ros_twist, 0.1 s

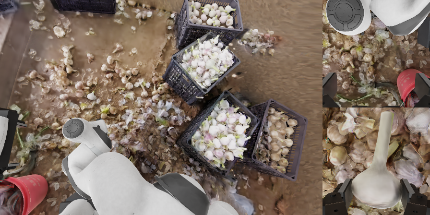R 371 206 180, -2 5 -100, -93 -36 0, 50. L 325 266 630, -3 2 -100, -100 1 3, 85. Camera 307 -27 1067, 24 -14 -96, -4 -99 14

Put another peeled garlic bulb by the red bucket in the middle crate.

right_twist: {linear: {x: 0.073, y: -0.117, z: 0.044}, angular: {x: -0.03, y: -0.08, z: 0.27}}
right_gripper: {position: 0.010}
left_twist: {linear: {x: 0.000, y: 0.000, z: 0.000}, angular: {x: 0.00, y: 0.00, z: 0.00}}
left_gripper: {position: 0.085}
